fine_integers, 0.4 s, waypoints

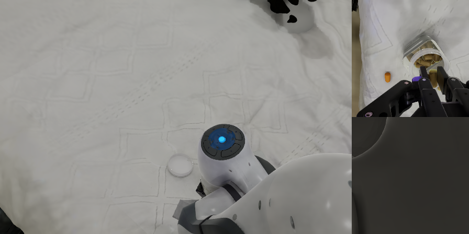R 531 -102 133, 2 -18 -98, 92 39 -5, 18. Camera 268 243 1011, 49 -37 -79, -61 -80 0
53149,-10167,13289,16645,25157,-2034,1829

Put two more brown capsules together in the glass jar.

53054,-10036,12267,16712,25051,-2037,36
